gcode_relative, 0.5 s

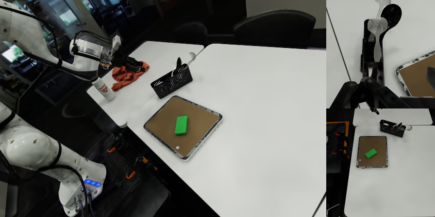R 564 133 269, 60 -33 -73, -47 -88 1, 75. Camera 218 -623 642, 29 71 -64, 65 -64 -41

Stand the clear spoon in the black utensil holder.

G91 G1 X0.5 Y-0.1 Z0.0 A0.0 B0.0 C0.0 S75.3
